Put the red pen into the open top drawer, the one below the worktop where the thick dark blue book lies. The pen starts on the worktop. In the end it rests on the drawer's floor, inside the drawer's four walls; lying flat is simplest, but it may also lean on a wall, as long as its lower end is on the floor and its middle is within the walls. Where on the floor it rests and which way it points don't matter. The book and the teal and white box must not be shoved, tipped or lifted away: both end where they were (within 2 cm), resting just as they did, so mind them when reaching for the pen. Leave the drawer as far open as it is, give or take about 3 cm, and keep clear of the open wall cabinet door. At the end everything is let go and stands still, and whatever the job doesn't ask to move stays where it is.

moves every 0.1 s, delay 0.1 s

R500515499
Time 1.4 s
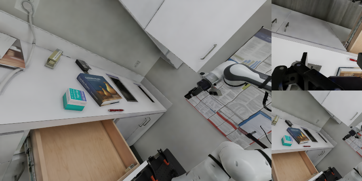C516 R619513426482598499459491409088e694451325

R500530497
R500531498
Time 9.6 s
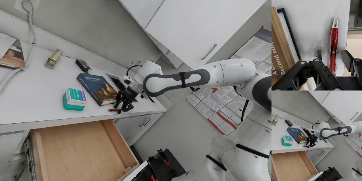C516 R532587397500600500572500430043e620455354

hold
hold
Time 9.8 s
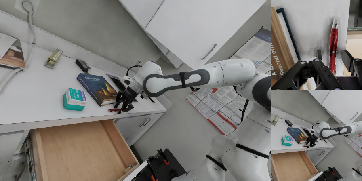C516 R532588397500600500572500430043e620455354

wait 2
R501499500499500500460
R501499500499500500460
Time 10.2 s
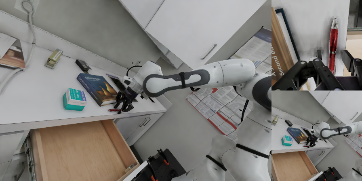C516 R532588396500600500572500430041e620455354

R501499500500500500460
R502497500500499500471
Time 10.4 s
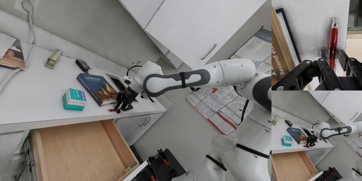C516 R532587396500600500571500430024e620455354

R502497500500499500481
R502498500500500500489
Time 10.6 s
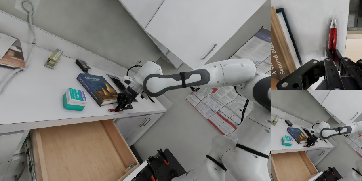C516 R532587396500600500571500430011e620455354

R502498500500500500489
R502498500500500500489
R502498500
R502498500
R502498499
R502498499
R507485493
R512472487
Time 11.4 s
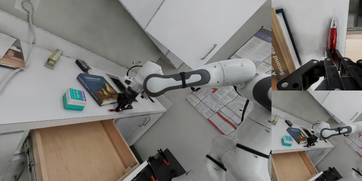C516 R532587396500600500571500430011e621455354

R517461469
R523454453
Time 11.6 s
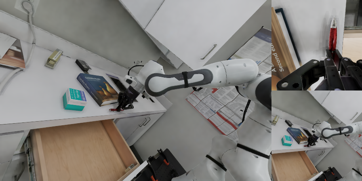C516 R533584395499600500572501430011e623453353

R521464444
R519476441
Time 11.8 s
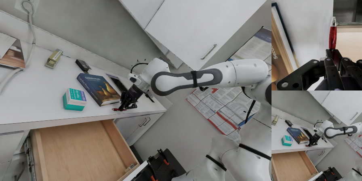C516 R535578389498600499572501431007e629450351

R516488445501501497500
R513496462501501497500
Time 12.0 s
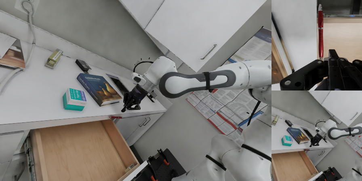C516 R537574379497600499572501431000e635447349

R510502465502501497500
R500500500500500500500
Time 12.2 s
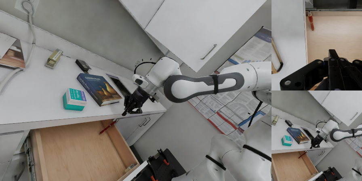C516 R538574372498600498573500431000e638446348

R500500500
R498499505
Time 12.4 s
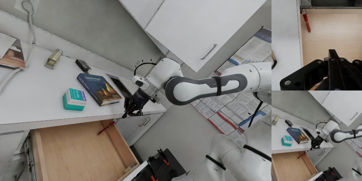C516 R539574370498600498573500432000e638446347

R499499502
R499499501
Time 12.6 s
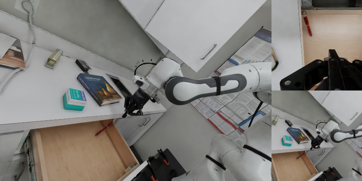C516 R539574371498600498573500431000e638446347

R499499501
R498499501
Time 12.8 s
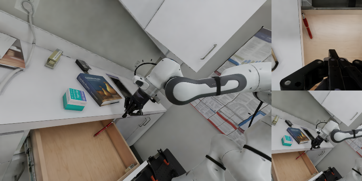C516 R539574371498600498573500431000e638446347

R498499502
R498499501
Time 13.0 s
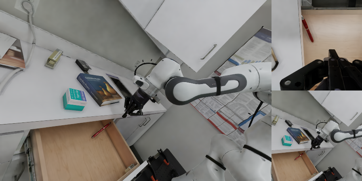C516 R539574371498600498573500431000e638446347

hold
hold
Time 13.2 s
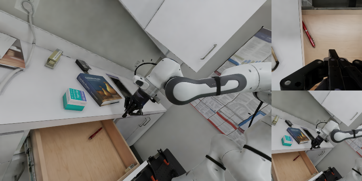C516 R539574371498600498573500431000e638446347

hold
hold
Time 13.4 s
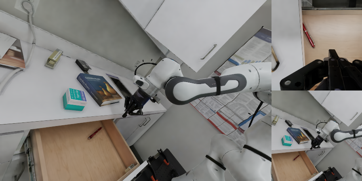C516 R539574371498600498572500431000e638446347

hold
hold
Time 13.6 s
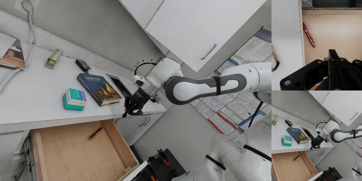C516 R539574371498600498573500431000e638446347

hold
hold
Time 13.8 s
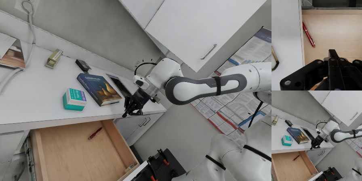C516 R539574371498600498573500431000e638446347

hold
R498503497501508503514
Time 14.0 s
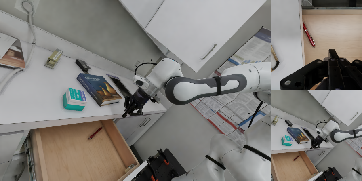C516 R539574371498600498573501431000e638446347

R498506493503515506500
R498510489504522508500
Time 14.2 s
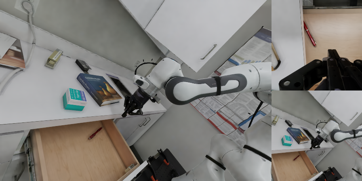C516 R538574371496600499571502429008e638446347

R502512487505524509494
R504513487506525509500
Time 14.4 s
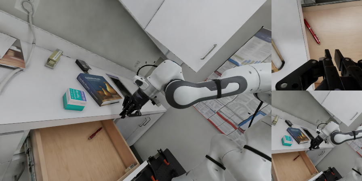C516 R536575370491600501562506422013e638446347

R505512488506526509500
R505512489506526510507
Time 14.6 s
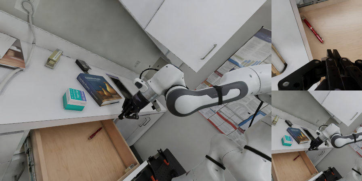C516 R536577368487599505551511415007e638446346

R504512489506526510507
R504513490505526510508
